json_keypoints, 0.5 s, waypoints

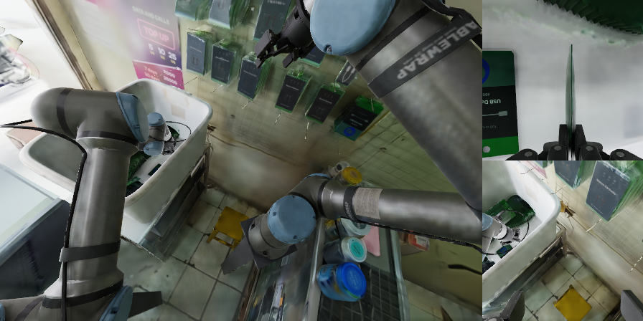R 370 -353 435, 48 3 -88, 2 -100 -2, 88. L 672 -57 -252, 14 -15 -98, 67 -72 20, 9. Camera -59 -40 663, 49 -36 -80, -37 -91 19
{"right": {"points": [312.1, -355.9, 540.6, 368.2, -299.0, 436.1, 370.9, -406.6, 434.4]}, "left": {"points": [655.2, -38.7, -134.7, 681.1, -66.8, -249.3, 662.1, -46.4, -255.1]}}

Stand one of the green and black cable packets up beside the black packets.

{"left": {"points": [636.5, -17.5, -129.1, 656.9, -40.2, -245.6, 643.3, -25.7, -249.1]}}
